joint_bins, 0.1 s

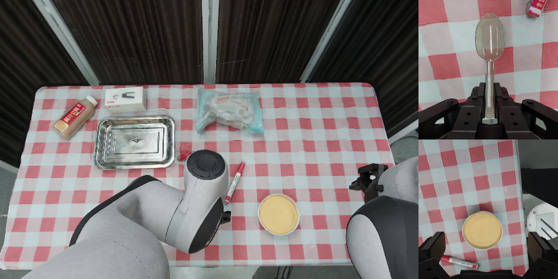R joints 1 -41 0 -154 1 113 46, 327 -241 297, -1 1 -100, -100 0 1, 85. L joints 13 -5 -47 -159 -19 144 -63, 281 59 76, -20 -2 -98, 4 -100 1, 8. Camera 201 36 882, 37 6 -93, 15 -99 0

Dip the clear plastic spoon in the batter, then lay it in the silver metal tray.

128 128 128 128 128 128 128 255 129 128 127 128 128 129 127 0
